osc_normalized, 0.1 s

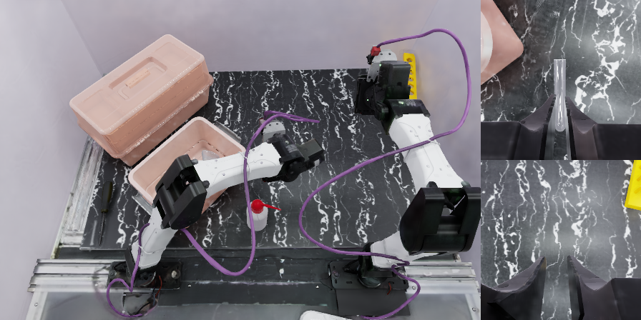R 428 -302 226, 81 1 -59, 0 -100 -1, 23. L 277 -34 106, 62 25 -75, 25 -96 -11, 10. Camera -176 11 941, 50 3 -86, 1 -100 -3

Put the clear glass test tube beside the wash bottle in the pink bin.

[0.000, 0.000, 0.000, 0.000, 0.000, 0.000, 0.50, 0.004, 0.002, 0.076, -0.023, -0.017, -0.038, 1.00]
